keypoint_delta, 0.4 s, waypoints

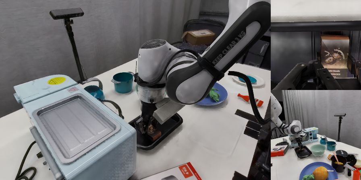R 50 471 437, 1 100 1, -74 1 -67, 47. Camera 498, -1 54 84, 100 1 0

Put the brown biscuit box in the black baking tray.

R488504504506501505491500491
